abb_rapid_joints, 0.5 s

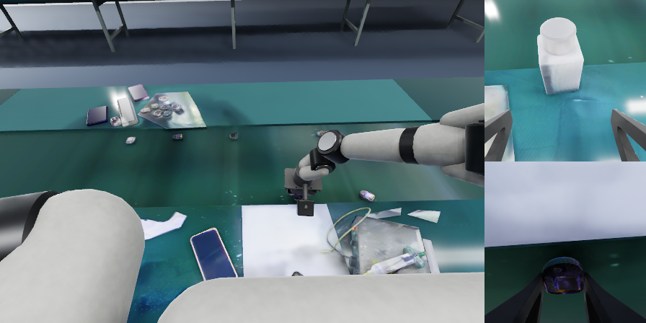R joints -55 23 -82 -64 -61 -27 -39, 520 -111 21, 21 -1 -98, 9 100 1, 34. L joints 4 97 -49 -87 87 -42 -21, 360 550 87, 86 -5 -50, -6 -100 -1, 89. Torso joints 640. Base. Camera 63 58 630, 70 0 -71, -1 -100 -2
T_ROB_R: MoveAbsJ [-55.4,23.3,-81.5,-64.5,-60.8,-27.2,-38.9], vmax, fine, tool0;
T_ROB_R: g_MoveTo 33.8;
T_ROB_L: MoveAbsJ [3.9,97.0,-48.7,-87.4,86.7,-41.5,-20.8], vmax, fine, tool0;
T_ROB_L: g_MoveTo 88.8;
Set_torso [640.0];
Set_base [0.0,0.0,0.0];

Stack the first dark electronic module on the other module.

T_ROB_R: MoveAbsJ [-58.3,25.5,-82.0,-68.1,-58.2,-27.2,-40.5], vmax, fine, tool0;
T_ROB_R: g_MoveTo 0.5;
T_ROB_L: g_MoveTo 89.6;
